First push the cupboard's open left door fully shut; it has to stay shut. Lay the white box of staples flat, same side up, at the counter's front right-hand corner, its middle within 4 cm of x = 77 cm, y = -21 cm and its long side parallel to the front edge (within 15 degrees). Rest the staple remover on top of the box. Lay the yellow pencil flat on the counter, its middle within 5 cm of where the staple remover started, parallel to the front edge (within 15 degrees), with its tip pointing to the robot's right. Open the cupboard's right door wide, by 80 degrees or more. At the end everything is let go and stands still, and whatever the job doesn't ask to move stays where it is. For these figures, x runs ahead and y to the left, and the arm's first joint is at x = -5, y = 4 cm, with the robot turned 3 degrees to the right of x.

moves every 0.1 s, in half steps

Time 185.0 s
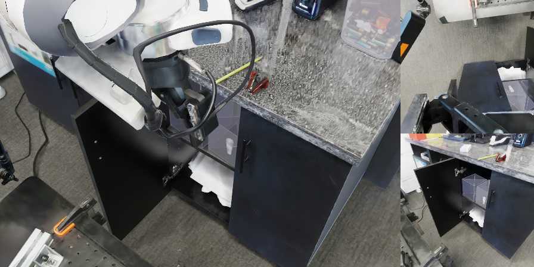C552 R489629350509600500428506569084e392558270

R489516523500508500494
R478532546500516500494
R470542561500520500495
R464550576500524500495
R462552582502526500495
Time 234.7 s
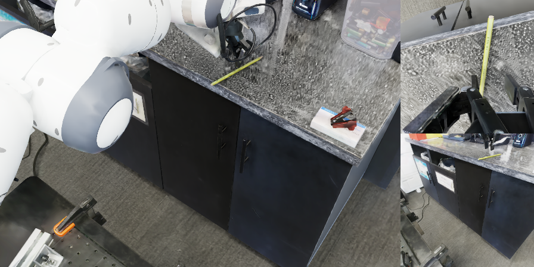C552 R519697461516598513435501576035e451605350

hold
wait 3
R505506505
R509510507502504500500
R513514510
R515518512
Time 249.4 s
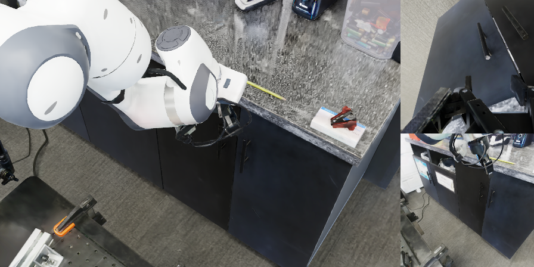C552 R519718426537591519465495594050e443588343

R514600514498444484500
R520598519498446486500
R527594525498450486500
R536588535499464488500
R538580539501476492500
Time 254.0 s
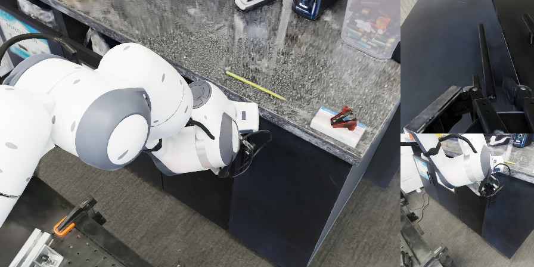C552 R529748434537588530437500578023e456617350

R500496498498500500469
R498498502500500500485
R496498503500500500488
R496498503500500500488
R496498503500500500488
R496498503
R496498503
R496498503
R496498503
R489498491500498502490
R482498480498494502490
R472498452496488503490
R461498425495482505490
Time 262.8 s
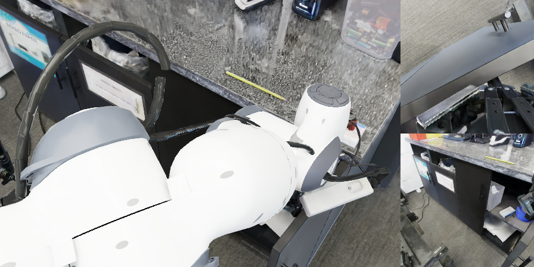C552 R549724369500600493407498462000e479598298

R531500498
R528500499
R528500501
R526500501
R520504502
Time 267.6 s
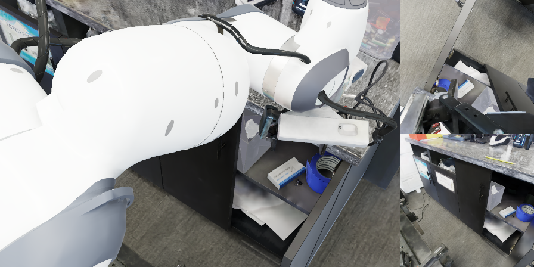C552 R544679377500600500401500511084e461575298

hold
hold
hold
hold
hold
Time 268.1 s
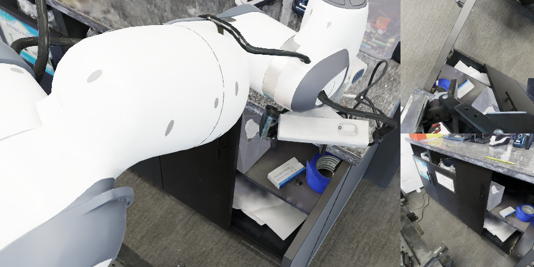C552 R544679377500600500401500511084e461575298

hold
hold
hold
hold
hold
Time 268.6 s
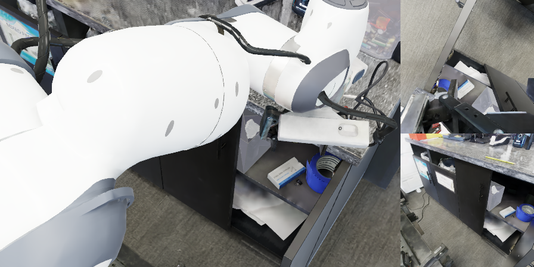C552 R544679376500600500401500511084e461575297

done
